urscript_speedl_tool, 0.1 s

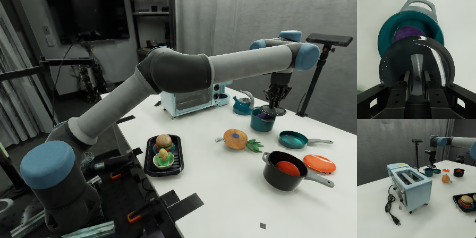R 423 366 734, 1 100 0, 96 -1 28, 15. Camera 512, -2 50 87, 100 5 0

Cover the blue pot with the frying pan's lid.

speedl(in_tool([-0.049, 0.024, -0.015, 0.00, 0.00, 0.00]), a=5)
rq_move(255)
